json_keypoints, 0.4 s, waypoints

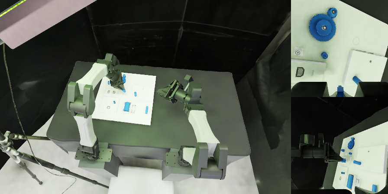R 297 -99 199, 61 75 -26, 20 -46 -86, 60. L 389 129 87, 23 -33 -92, 18 -91 37, 10. Camera -170 -43 932, 52 3 -86, 6 -100 1
{"right": {"points": [224.5, -189.0, 230.0, 289.2, -80.3, 233.6, 305.3, -117.0, 164.5]}, "left": {"points": [360.7, 168.6, 197.0, 391.4, 115.7, 92.7, 386.2, 142.8, 81.7]}}

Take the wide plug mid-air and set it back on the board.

{"right": {"points": [220.2, -175.4, 219.9, 283.8, -67.8, 238.7, 301.7, -95.1, 166.1]}, "left": {"points": [347.6, 142.6, 225.9, 366.2, 66.5, 134.4, 357.9, 80.7, 123.1]}}
